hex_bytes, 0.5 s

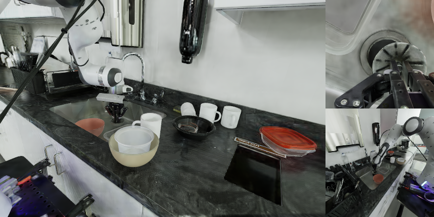R -233 421 846, 1 100 1, -99 1 15, 11. Camera 490, 3 36 93, 100 -8 0

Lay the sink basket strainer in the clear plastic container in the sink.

AB16166BB800800800FFF
